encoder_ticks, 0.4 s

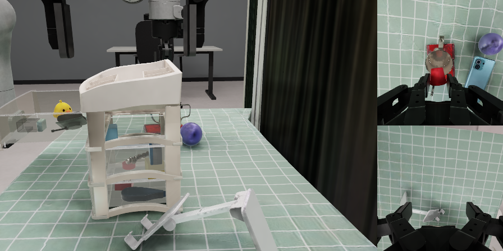R joints -8 -9 -12 -128 -2 119 21, 463 -421 293, 0 0 -100, -99 -10 0, 85. L joints 47 -2 -42 -139 -1 137 -44, 482 296 172, 0 1 -100, 9 -100 -1, 27. Camera 493 -677 308, 6 96 -29, 100 -6 0
1961,1940,1909,587,2021,3402,2286,85,2585,2029,1567,471,2036,3610,1547,27

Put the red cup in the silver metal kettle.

1961,1940,1909,587,2021,3402,2286,85,2585,2080,1568,475,2091,3644,1506,0
